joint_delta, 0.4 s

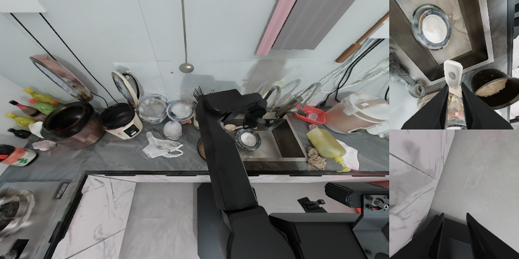R joints 14 20 -30 -33 -48 -5 15, 133 -552 -321, 12 -34 -93, -94 -34 0, 43. L joints 92 -10 -108 71 80 -52 -68, 570 4 173, -2 4 -100, -91 41 3, 24. Torso joints 60. Base. Camera 216 315 756, 50 1 -87, 0 -100 -1

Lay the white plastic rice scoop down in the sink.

R500500500500500500500501 L477542498491507494515489 B500500500
